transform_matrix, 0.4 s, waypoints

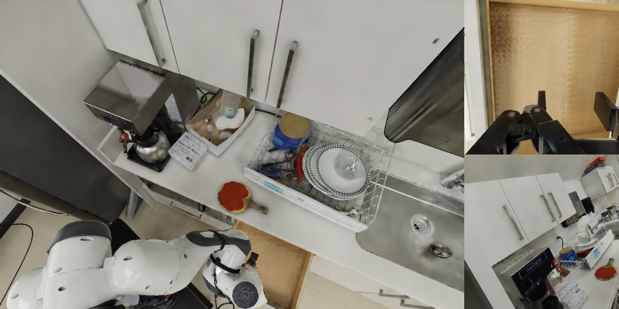R 412 -308 91, 24 9 -97, 93 27 26, 55. Camera 338 -293 1185, 34 29 -89, 64 -77 -1
matrix: -0.284 0.927 0.244 0.412 0.959 0.269 0.093 -0.308 0.021 0.260 -0.965 0.091; gripper: 0.055

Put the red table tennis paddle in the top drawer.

matrix: -0.239 0.969 0.058 0.567 0.971 0.239 0.021 -0.225 0.007 0.062 -0.998 0.128; gripper: 0.054
